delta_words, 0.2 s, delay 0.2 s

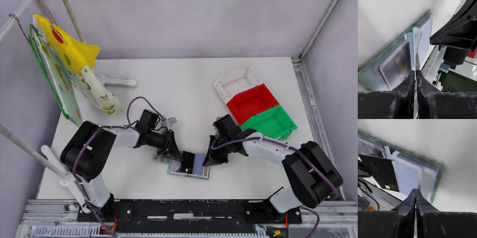R 75 943 316, -53 84 7, 84 54 -11, 0. L -23 933 335, 86 50 -14, 49 -87 -8, 2. Camera 972, -3 88 48, 100 3 0

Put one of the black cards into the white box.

R right 9 down 8 near 3 cw 1 tipright 3 L left 16 up 23 away 3 tipaway 0 close 2
